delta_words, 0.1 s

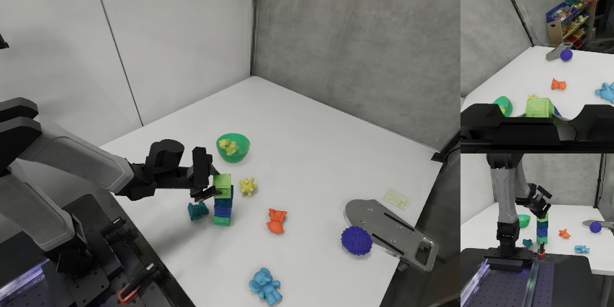R -39 528 427, 86 41 30, 12 41 -90, 54. Camera 731, 0 69 73, 100 0 0

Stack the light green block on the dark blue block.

R right 0 close 32
